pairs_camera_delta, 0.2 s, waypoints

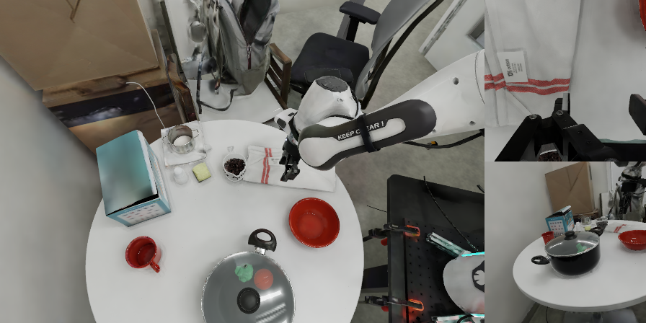R 131 30 838, -19 59 78, -2 80 -61, 62. Camera 888, 0 -46 -89

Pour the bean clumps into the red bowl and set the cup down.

position x=-64 y=-30 z=+13 rotation rx=+5.1 ry=+0.7 rz=+18.0 grip=-1
